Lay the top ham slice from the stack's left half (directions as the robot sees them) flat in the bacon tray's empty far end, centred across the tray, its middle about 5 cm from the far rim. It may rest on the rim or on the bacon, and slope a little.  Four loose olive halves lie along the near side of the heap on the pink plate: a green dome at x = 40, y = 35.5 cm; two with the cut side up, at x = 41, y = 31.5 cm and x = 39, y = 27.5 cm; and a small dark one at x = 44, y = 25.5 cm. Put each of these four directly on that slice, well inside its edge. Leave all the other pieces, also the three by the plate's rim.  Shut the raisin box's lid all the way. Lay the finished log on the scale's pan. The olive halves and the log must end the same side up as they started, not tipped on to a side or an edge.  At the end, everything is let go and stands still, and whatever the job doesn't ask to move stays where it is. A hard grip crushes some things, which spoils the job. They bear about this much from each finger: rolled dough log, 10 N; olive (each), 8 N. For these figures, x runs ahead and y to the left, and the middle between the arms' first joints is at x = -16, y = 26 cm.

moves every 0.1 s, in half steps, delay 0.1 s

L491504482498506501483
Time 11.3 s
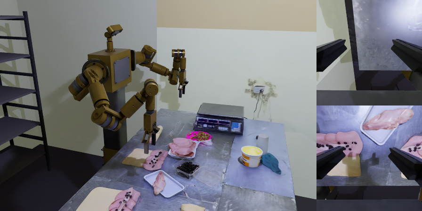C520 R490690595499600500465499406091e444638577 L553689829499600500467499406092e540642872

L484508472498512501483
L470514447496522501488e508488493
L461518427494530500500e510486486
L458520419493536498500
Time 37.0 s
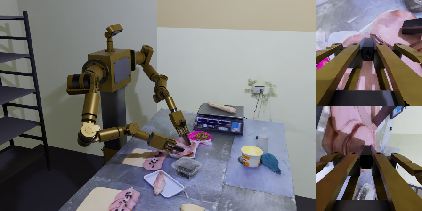C520 R540714644586546522544411511000e407661579 L552715664538576448420500440000e509636781

hold
hold
hold
hold
L500502500
L498504501
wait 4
L500504500
L500504500
hold
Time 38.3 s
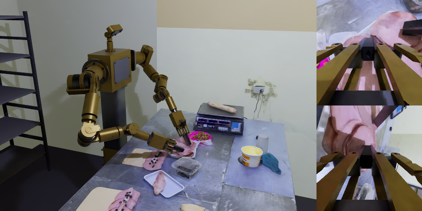C520 R540714644586546522544411511000e407661579 L553715664539576448420500440000e510636781

hold
hold
hold
L500502500
L502506499
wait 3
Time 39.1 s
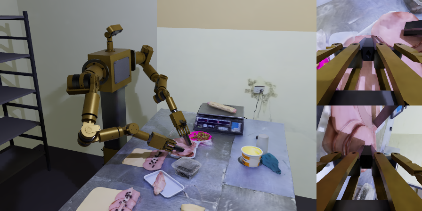C520 R540714644586546522544411511000e407661579 L554716663539576448420500440000e509636781

hold
L503494501
R498504501 L503490501
L495496508
L487504517
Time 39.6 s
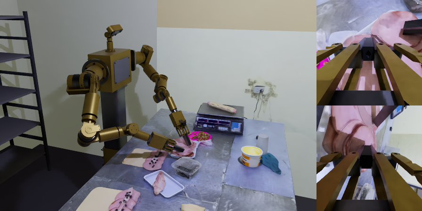C520 R540714644586546522544411511000e407661579 L553715664539576448420500440000e510636781

L486504520e530500519
L486504520e530494517
L490500520
L488502519
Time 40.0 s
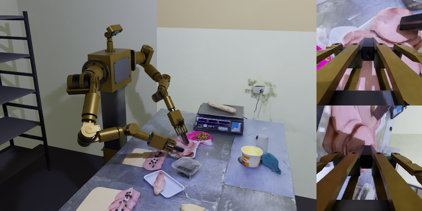C520 R540714644586546522544411511000e407661579 L550715667539576447420500440000e516636785

L486502520
L486502520
L492492513
L498482507
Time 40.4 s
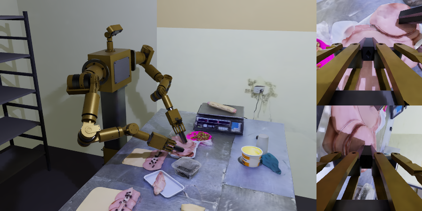C520 R540714644586546522544411511000e407661579 L547715671539576448420500440000e519637788

L502466499e515470495
L504454494e516462492
L509450490
L507456491
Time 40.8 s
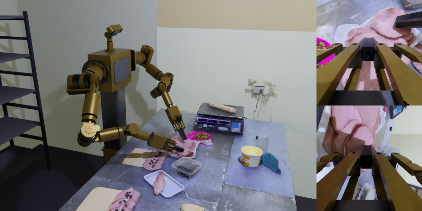C520 R540714644586546522544411511000e407661579 L547709672538577448420500440000e521633788

L502476495
L501492497
hold
hold
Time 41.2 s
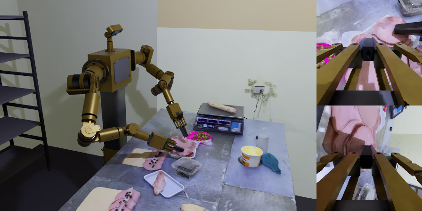C520 R540714644586546522544411511000e407661579 L548704671539576448420500440000e523631788

R500482500500500500536 L498490518
R500462500500500500536 L498482537
R486466533500508500529 L500472564
R474478565499518498510 L501462585
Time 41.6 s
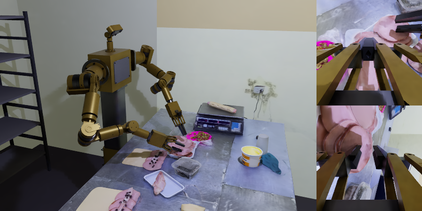C520 R540710645586547520545411512030e410660579 L546701677538576448420500441000e527631792

R460482608504522499500 L501464604503498501500
R456474633499522498500e657502588 L500468619506496504500
R456464643497526492500e604562664 L498478624507494508500
R450474673504520494500e535588709 L497488627510492511500
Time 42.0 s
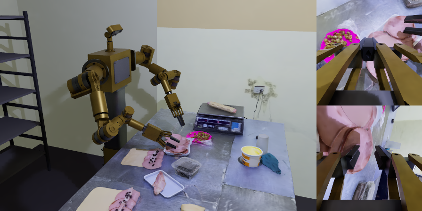C520 R531709660588547502547412504035e425665594 L545695700538579451421500439000e537632806

R451494647508522499500 L495494627512492510500
R454500627506520500500 L497494627510492511500
R464500596504514501500 L496496625510492511500
R475498571504510501500 L495494627512492510500e510522562
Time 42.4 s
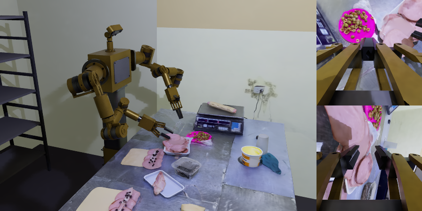C520 R523707685589545488545411495035e426678631 L543693727533586461425499434000e543633819

R486498537e506496547 L495494627512492510500e505528562
R495498515e515494512 L490498625510492511500
R503496503 L493498615510492509500
L468512599508492516500
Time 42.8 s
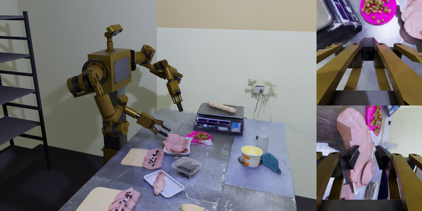C520 R520708692588545486545411493036e426678641 L546690756533590472429503429000e540644828

L457516564504494518500
L464512534502496518500
L484502514502498510500
L501498504
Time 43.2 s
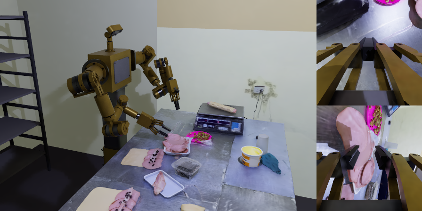C520 R520708692588545485545411493036e426678641 L541692769524594477431500427000e518664816

hold
hold
hold
R510502488499498503465
R519504476499494504465
